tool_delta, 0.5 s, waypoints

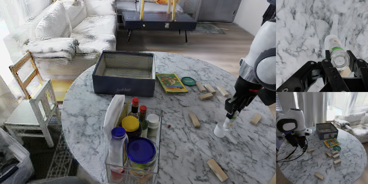R 388 465 462, 2 100 -1, -89 2 -46, 34. Camera 596, 4 63 77, 100 -6 0

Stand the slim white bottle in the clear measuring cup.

R491501500498498499466
